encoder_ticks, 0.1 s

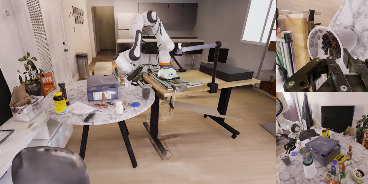R joints -2 29 29 -123 6 116 116, 331 248 131, -63 4 -78, 78 -4 -63, 23. Camera 779 1530 635, -28 -88 -39, -95 30 0
2028,2376,2373,643,2111,3373,3367,23

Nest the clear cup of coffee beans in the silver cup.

2034,2372,2366,629,2093,3414,3372,23
